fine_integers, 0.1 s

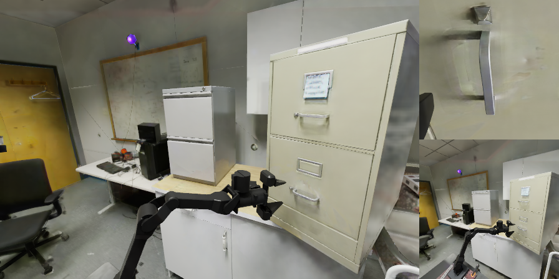R 484 -395 240, 74 -67 -6, 2 -7 100, 86. Camera -168 -488 614, 82 52 -24, 53 -85 -5
48443,-39536,23957,15438,6426,6636,8600

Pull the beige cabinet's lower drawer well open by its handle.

47924,-40803,23724,15061,6485,6061,8600
